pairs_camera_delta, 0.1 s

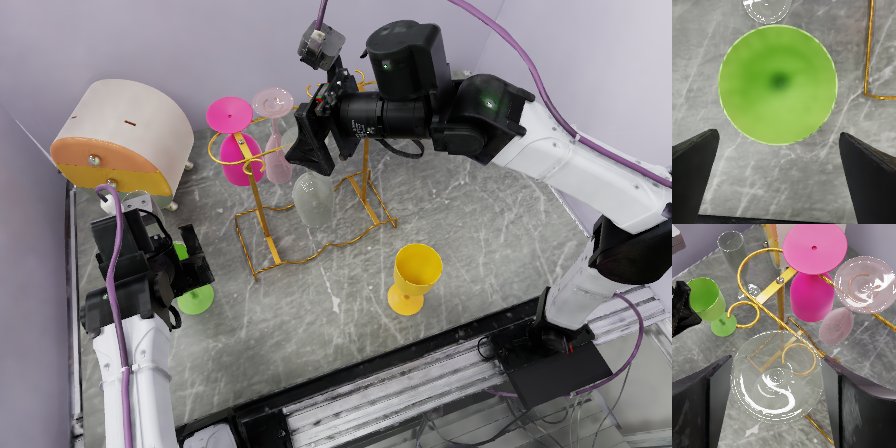R -48 -125 592, -87 -11 48, 37 -79 49, 69. L -281 92 709, -25 -13 96, 92 -33 20, 91. Camera 833, 0 -51 -86

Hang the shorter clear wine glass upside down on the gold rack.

R: position x=-5 y=-9 z=+3 rotation rx=+0.3 ry=+0.0 rz=+0.5 grip=-41 | L: position x=-14 y=-13 z=+38 rotation rx=+2.9 ry=-0.9 rz=+0.5 grip=+1
